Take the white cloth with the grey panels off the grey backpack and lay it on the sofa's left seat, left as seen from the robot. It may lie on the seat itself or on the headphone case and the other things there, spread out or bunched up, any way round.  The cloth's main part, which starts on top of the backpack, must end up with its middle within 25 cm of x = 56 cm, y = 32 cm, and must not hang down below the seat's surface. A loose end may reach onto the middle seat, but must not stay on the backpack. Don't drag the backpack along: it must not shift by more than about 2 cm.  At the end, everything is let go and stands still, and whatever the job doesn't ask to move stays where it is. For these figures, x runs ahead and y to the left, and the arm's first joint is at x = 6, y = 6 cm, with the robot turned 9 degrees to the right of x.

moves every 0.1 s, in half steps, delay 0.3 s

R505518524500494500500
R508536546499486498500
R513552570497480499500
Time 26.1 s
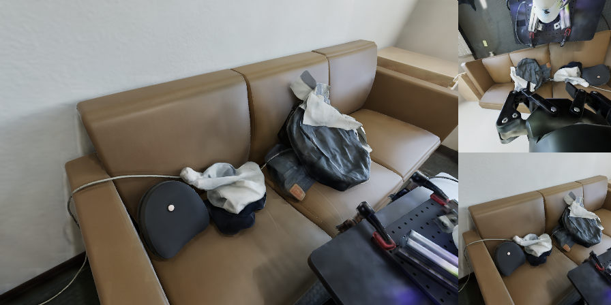C541 R599503357516596522412524459088e663453250

R511546565497482499500
R513548570497480499500
R511550577499478498500
R514554585499474498500
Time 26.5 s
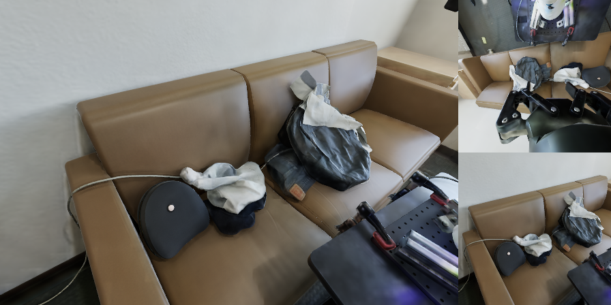C541 R601508363515597521415523453088e662451252

R512544568499480498500
R513546570499480498500
R513546577501478497500
R517552586501476497500
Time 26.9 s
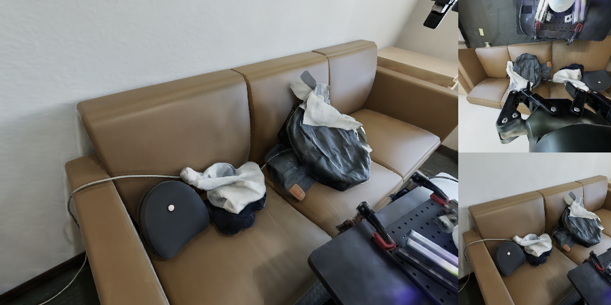C541 R602516372513597521420523445088e661447258

R516544571501480497500
R516546573499480498500
R516548578499478498500
R517554586499474498500
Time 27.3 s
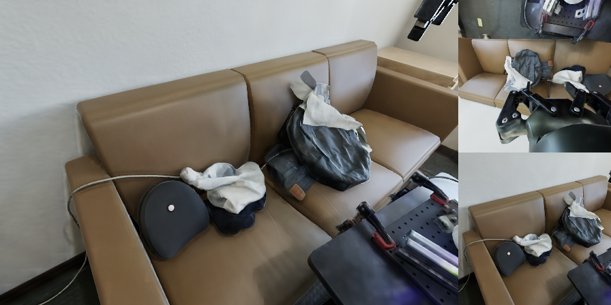C541 R603523381512597522425523437088e658442265

R516544571501480497500
R516548573501480497500
R515548580501478497500
R516552588501476497500
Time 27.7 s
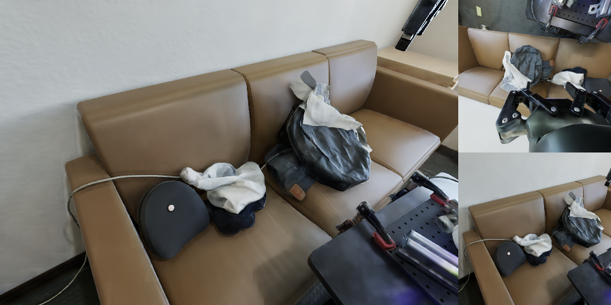C541 R605530390510597522432522430088e655438273

R515540576499480496500
R517542579499480496500
R515544587500478496500
R517550597501476497500
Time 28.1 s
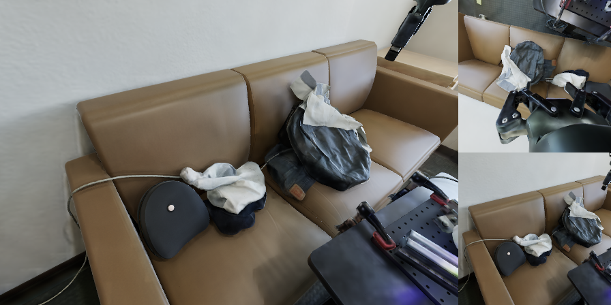C541 R607538398508597522439522424088e651435282

R516540582501480497500
R516544584500480496500
R513546587500478496500
R514552595501476497500
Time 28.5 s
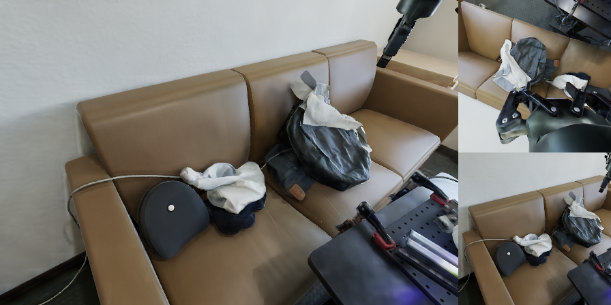C541 R608545407506598521447521418088e647433293

R510542580501480497500
R509546582499480498500
R506548586500478500500
R506552595500476500500
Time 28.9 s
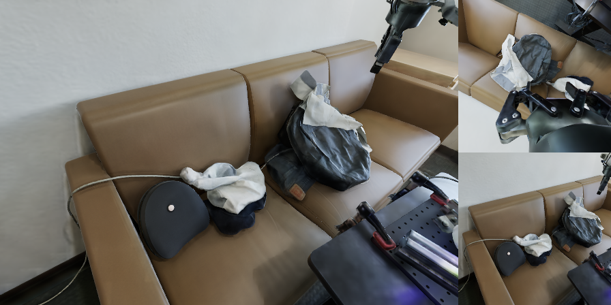C541 R611551416506597521455522413088e642433304

R504542580500482500500
R505546582500482500500
R504550587500478500500
R510554595500476500500
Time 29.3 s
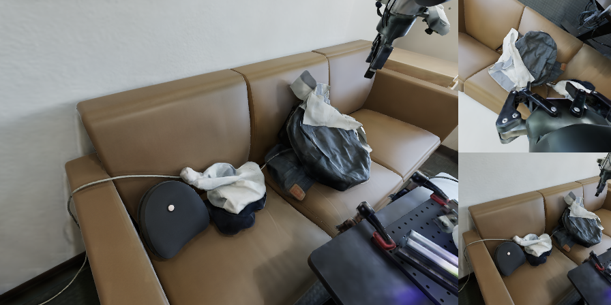C541 R613559425505598520464521409088e637434315

R511544582502482499500
R513548587502482499500
R514550589502480499500
R513554598502476499500
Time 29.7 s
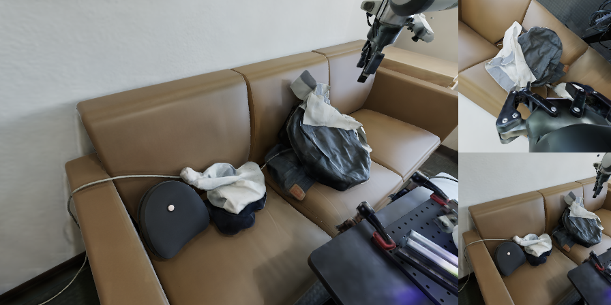C541 R613566434503598519473519406088e632437326

R509544582503480501500
R506548586503480501500
R505552588501480502500
R506556597501478502500
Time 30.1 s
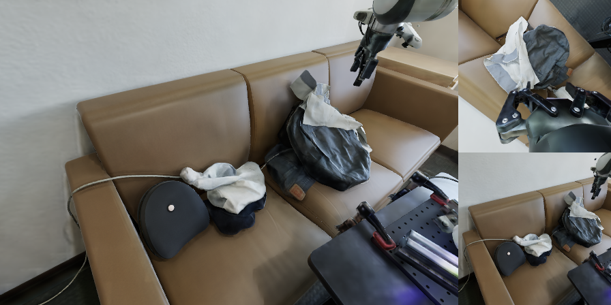C541 R616573443503598518482519403088e628442336

R509560602501476502500
R510562600500476500500
R508556590501478502500
R504548580501482502500
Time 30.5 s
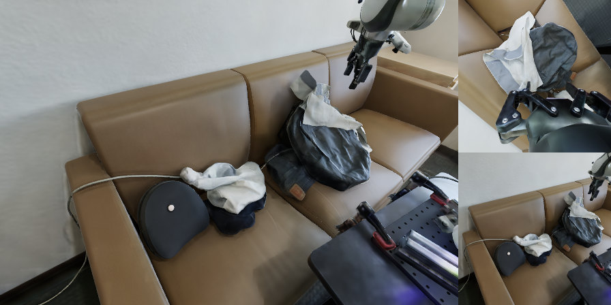C541 R618580453501598518492518402088e627449346

R500538571501484502500
R499530563499486503500
R497524553500488504500
R497514540500490504500
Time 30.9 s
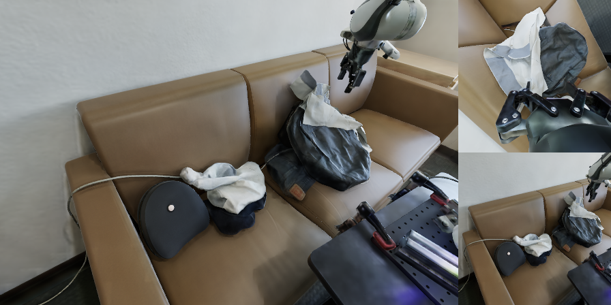C541 R620588462501598518502518402088e627456355

R499512535500492504500
R499510530499494503500
R499510529499494503500
R497510529499494503500
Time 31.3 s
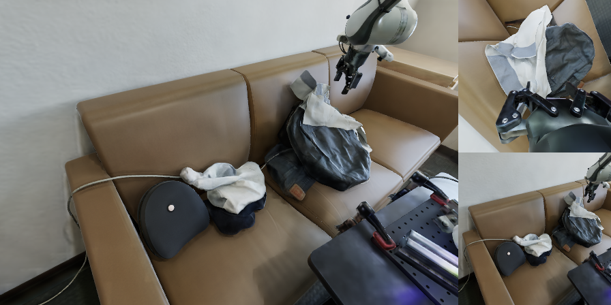C541 R620591467500598518506518402088e627461360

R499510530500492504500
R499510529498492505500
R501506523498494505500
R499502520
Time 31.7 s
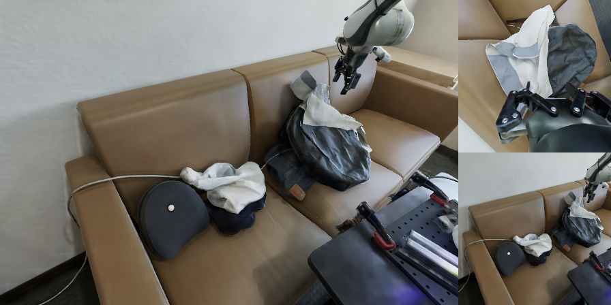C541 R620593470500598518508518402088e628463362

R496500517
R495498515
R494498513
R498498512
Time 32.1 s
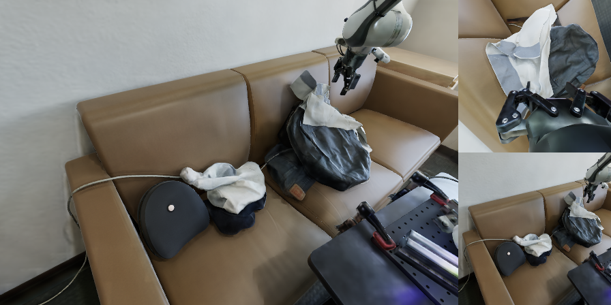C541 R621594471500599517510517402088e628465363

R499500507
hold
hold
hold
